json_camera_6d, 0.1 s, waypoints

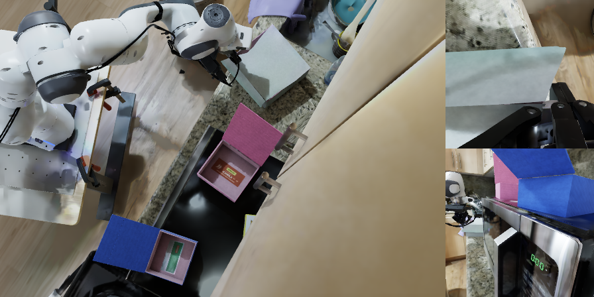R 25 -319 1524, 13 10 99, -59 -79 15, 0. Camera 1517, 0 -17 -99
{"arm": {"position": [0.025, -0.319, 1.524], "rotation": [-0.797, 0.602, 0.044, -0.590, -0.793, 0.154], "gripper": 0.000}}

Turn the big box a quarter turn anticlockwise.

{"arm": {"position": [0.037, -0.293, 1.513], "rotation": [-0.664, 0.746, 0.050, -0.739, -0.664, 0.112], "gripper": 0.000}}
